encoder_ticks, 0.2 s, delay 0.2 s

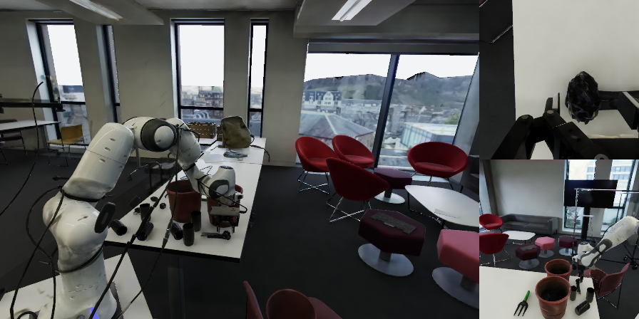R joints 16 33 -2 -113 2 146 -38, 593 144 51, 0 -1 -100, -77 63 -1, 64. Camera 38 -740 735, 56 78 -28, 82 -57 3
2231,2426,2024,763,2072,3709,1616,64

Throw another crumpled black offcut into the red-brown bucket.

2223,2464,2031,788,2073,3724,1596,64
